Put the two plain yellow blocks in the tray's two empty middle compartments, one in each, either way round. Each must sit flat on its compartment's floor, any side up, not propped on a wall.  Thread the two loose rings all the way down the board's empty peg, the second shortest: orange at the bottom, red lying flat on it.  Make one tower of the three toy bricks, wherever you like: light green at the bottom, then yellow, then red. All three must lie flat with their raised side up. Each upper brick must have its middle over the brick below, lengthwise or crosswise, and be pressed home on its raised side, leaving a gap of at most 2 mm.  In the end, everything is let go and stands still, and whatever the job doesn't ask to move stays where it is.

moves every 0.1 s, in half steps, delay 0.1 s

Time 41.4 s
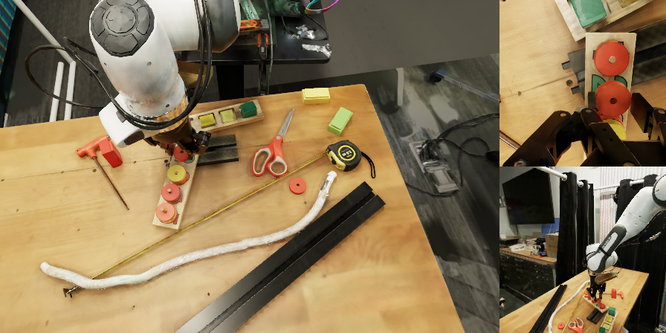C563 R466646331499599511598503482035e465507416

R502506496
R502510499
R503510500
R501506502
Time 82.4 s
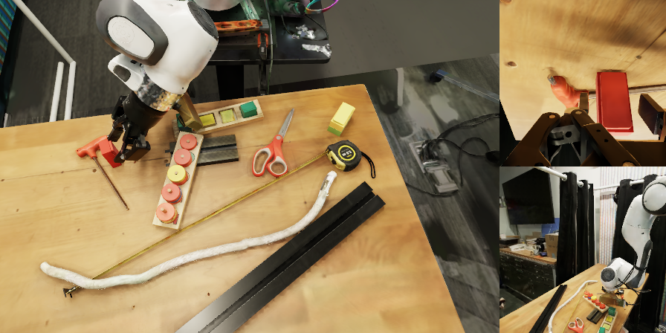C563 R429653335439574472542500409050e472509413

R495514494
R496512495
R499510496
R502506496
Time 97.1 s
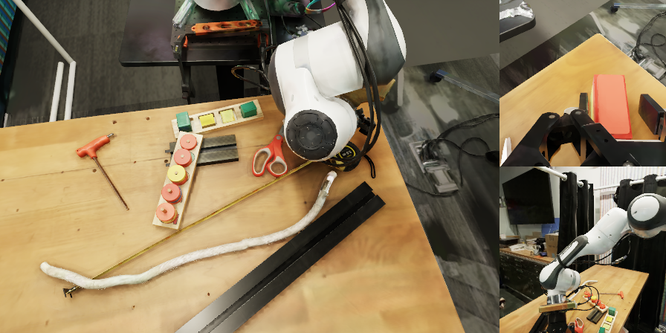C563 R557647361540566564585500447050e482526398

R493484495
R487452485
R482424473
R474396461
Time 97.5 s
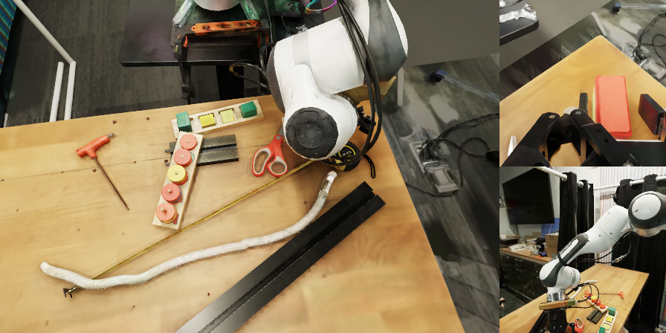C563 R556643360539566564585500447050e481524399

R472382455
R475392458500504500530
R480408465500504500530
R492444478502504499527
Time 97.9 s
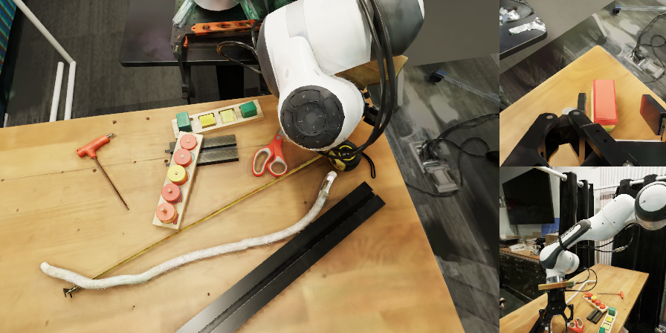C563 R551627354539567564585501448058e480519403

R500472487503504497518
R505492496503504497510
R507502499
R507502499
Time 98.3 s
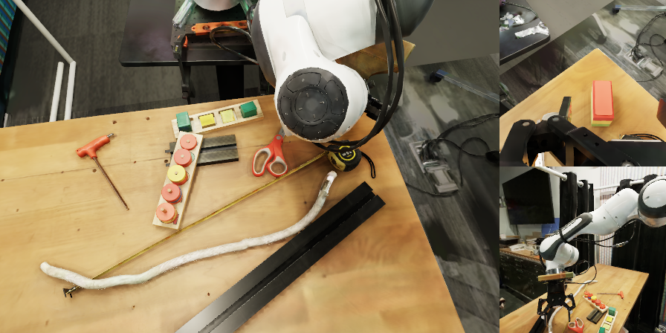C563 R550621352538567563585501447080e480516405

R507502499
R507502499
R507502499
R507502499
R507504499
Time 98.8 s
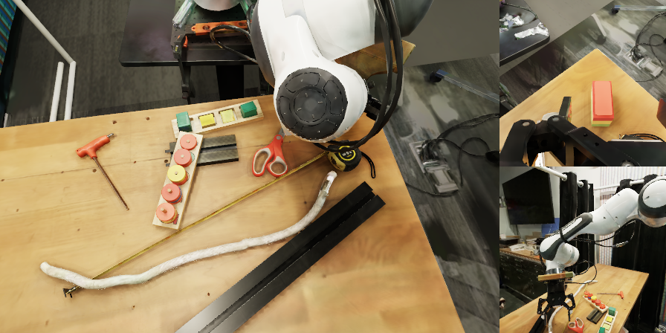C563 R550621352539567563585501447080e479517405

R506504498
R506504498
R505502496
R505500496
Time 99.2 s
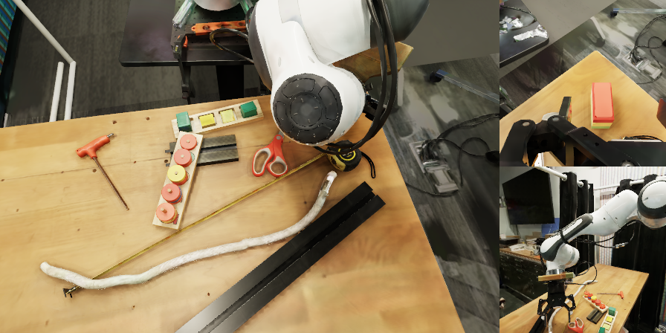C563 R550621353540566564584501446080e479517404

R503498495
R503498495
R500500494
R502500496
hold
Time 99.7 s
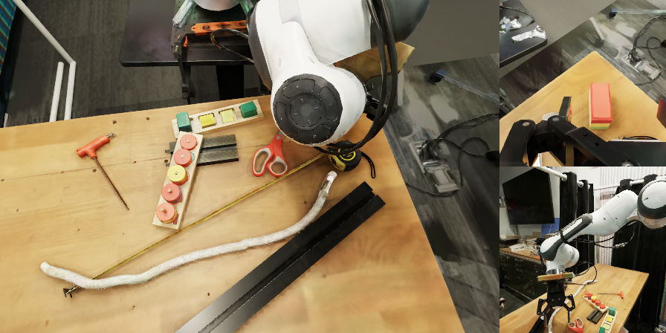C563 R550621352540566564584501446080e479517404

hold
hold
hold
hold
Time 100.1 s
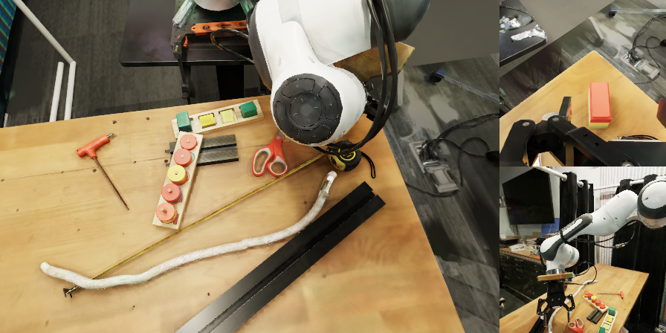C563 R550621352540566563584501446080e479517404

hold
hold
hold
hold
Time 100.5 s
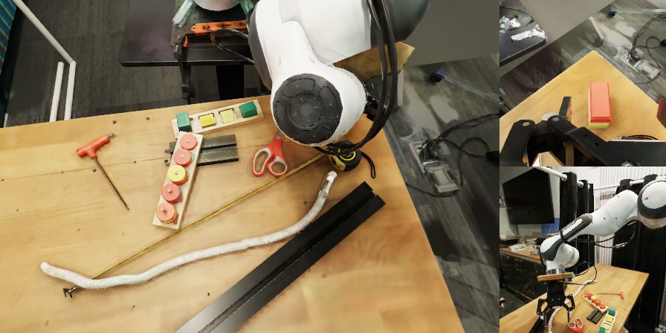C563 R550621352540566563584501446080e479517404

hold
hold
hold
hold
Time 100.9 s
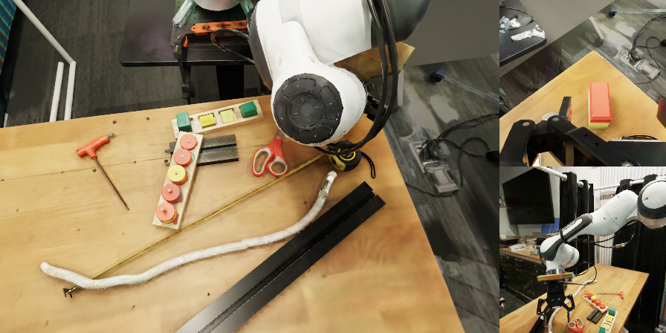C563 R551621352540566563584501446080e479517404

done
